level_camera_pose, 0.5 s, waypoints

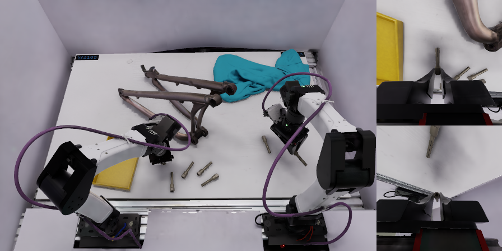R 343 856 409, 5 100 -8, 81 0 58, 17. L -109 912 396, 0 94 35, 98 -6 17, 17. Camera 953, -2 86 51, 100 2 0
R586714352505600492581500558017 L473728349500594535598494517017

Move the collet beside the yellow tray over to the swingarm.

R586714352505600492581501558000 L483729348501594534600499498000
